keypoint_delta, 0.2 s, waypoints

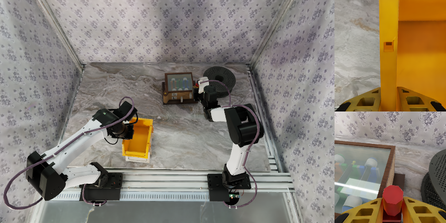R 168 842 626, -22 35 91, 97 0 24, 17. L -195 808 328, 2 98 20, 99 0 -11, 9. Camera 952, 0 87 49, 100 0 0

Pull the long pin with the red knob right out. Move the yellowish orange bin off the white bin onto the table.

R501474497514508499487507493 L496468495486502495504501493
